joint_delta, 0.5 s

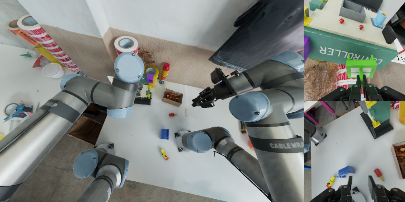R joints -87 -49 -121 -101 123 -48, 203 -281 327, -3 55 -84, 76 -53 -37, 33. L joints -116 -76 -117 -42 111 153, 437 49 339, 63 9 -77, -13 99 1, 7. Camera 69 6 762, 37 -13 -92, -15 -99 7

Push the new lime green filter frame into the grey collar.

R500500500500500500501 L500507523473500500493
